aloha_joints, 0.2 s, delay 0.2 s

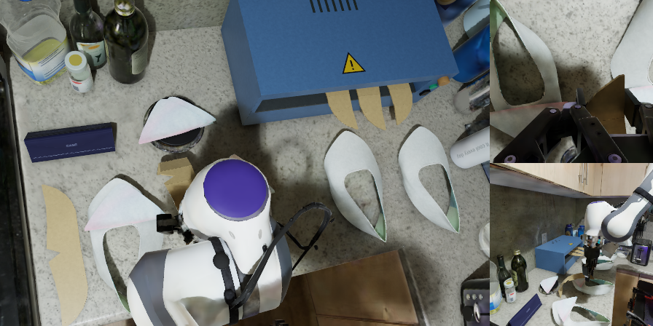R joints -1 -7 16 -153 3 148 10, 410 107 158, 2 1 -100, -3 100 1, 41. Camera 301 203 953, 27 -23 -94, -6 -97 22
[-0.020, -0.114, 0.279, -2.663, 0.053, 2.575, 0.169, 0.47]

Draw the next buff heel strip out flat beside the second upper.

[-0.022, 0.002, 0.282, -2.724, -0.019, 2.619, 0.250, 0.01]
